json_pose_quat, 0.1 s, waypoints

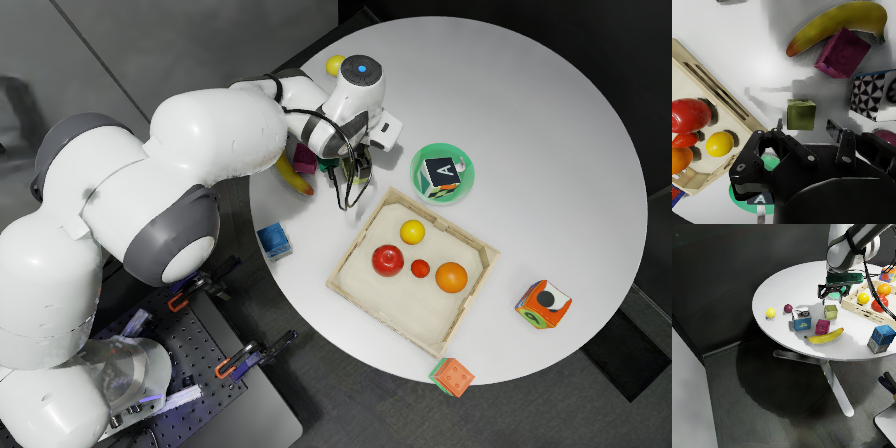R 663 84 83, 0 0 -100, 39 92 0, 78. Camera 340 -255 1063, 18 24 -95, 78 -63 -1
{"arm": {"position": [0.663, 0.084, 0.083], "rotation": [0.000, 0.200, 0.980, 0.000], "gripper": 0.078}}

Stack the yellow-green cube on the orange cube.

{"arm": {"position": [0.669, 0.083, 0.039], "rotation": [0.002, 0.193, 0.981, -0.001]}}
